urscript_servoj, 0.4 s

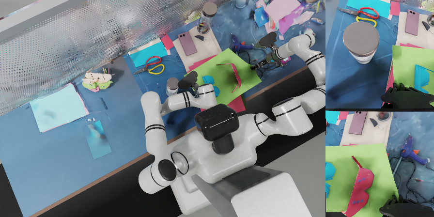R joints 2 64 -94 -85 -100 -78 166, 255 -431 130, 12 14 -98, 17 -98 -12, 9. L joints -82 -120 136 84 132 86 -296, 254 -95 130, 21 -15 -97, 17 -97 18, 9. Camera 74 185 1246, 15 -7 -99, -41 -91 0
servoj([0.0297, 1.1135, -1.6463, -1.4902, -1.7402, -1.3618, 2.8926]) # right
rq_move(221) # right
servoj([-1.4234, -2.1003, 2.3710, 1.4744, 2.3012, 1.5004, -5.1617]) # left
rq_move(221) # left

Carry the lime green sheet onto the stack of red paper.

servoj([0.0010, 1.2703, -1.6879, -1.4094, -1.8714, -1.2628, 2.8172]) # right
rq_move(255) # right
servoj([-1.3592, -2.1546, 2.5719, 1.3771, 2.3536, 1.3175, -5.2157]) # left
rq_move(255) # left
